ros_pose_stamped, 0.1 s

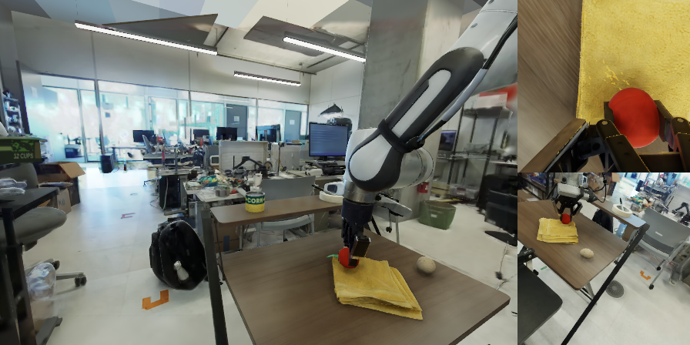R 646 66 51, 1 2 -100, -86 51 0, 41. Camera 266 513 372, 90 -39 -17, -39 -92 3
pose: {position: {x: 0.6456, y: 0.0664, z: 0.0511}, orientation: {x: -0.496, y: 0.868, z: 0.008, w: 0.011}}
gripper: {position: 0.0413}

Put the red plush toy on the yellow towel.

pose: {position: {x: 0.6447, y: 0.0645, z: 0.0500}, orientation: {x: -0.500, y: 0.866, z: 0.002, w: -0.002}}
gripper: {position: 0.0008}
